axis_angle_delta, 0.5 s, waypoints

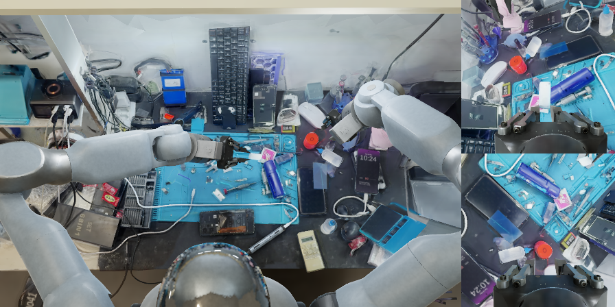R 518 -304 184, 22 13 -97, 72 65 25, 30. L 477 -80 119, 19 -66 -72, -92 13 -36, 18. Camera 14 -15 1269, 38 -1 -93, -1 -100 1

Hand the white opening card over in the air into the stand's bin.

right position: -2.3 4.4 0.6; rotation: 0.44 0.38 -0.82 8.1; gripper: 3.0
left position: -0.5 -4.0 1.1; rotation: -0.46 0.18 0.87 12.4; gripper: 0.3
